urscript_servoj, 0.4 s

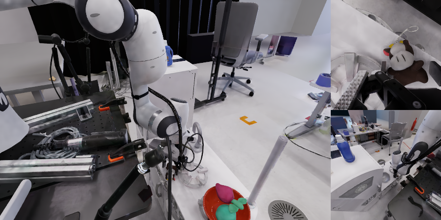R joints 1 83 -1 -89 -23 162 -11, 504 -1 21, -14 -15 -98, -57 82 -4, 70. Camera 301 -487 701, 29 78 -55, 94 -34 0
servoj([0.0205, 1.4434, -0.0220, -1.5504, -0.4081, 2.8288, -0.1930])
rq_move(50)

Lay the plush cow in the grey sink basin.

servoj([0.0119, 1.4491, -0.0154, -1.5399, -0.4058, 2.8218, -0.2118])
rq_move(218)
